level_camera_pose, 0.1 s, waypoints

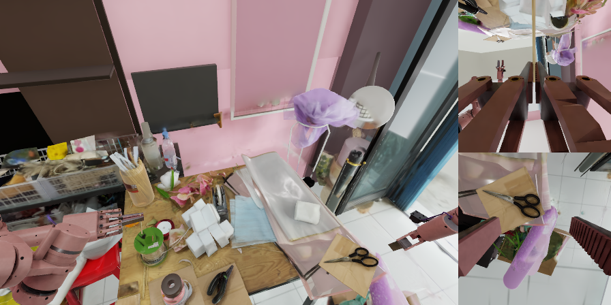R 524 631 344, -11 97 23, 91 0 41, 81. L -280 579 395, 91 20 37, -35 -13 93, 2. Base. Camera 823, 0 63 78, 100 0 0
R631658336489597523591500541081 L430645349591520537465487593002 B500500500

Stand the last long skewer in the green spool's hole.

L431645349588514545454498589001 B500500499
